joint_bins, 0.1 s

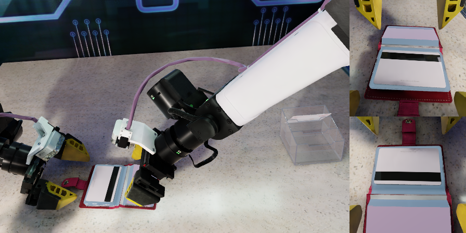R joints 48 107 54 2 -26 -27, 234 68 38, 3 71 -70, 100 -8 -4, 95. L joints 6 113 50 -47 61 111, 248 183 29, -9 -88 -46, -100 9 2, 95. Camera -125 -4 495, 75 -3 -66, -7 -100 -4

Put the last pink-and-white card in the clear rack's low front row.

128 128 128 128 128 128 255 128 130 129 128 129 128 254
